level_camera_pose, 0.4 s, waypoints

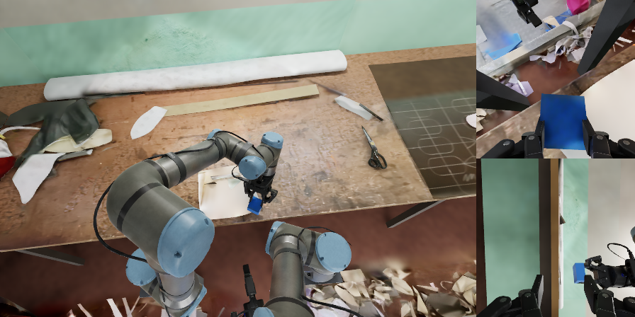R 9 1037 122, -21 -2 98, 0 -100 -2, 53. L 55 967 363, -17 90 -40, -91 1 41, 44. Camera 1039, -2 86 51, 100 2 0
R502759281479498598500400498053 L514742341483590460409501541044

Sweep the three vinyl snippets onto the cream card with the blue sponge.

L533741353465590474442501581004
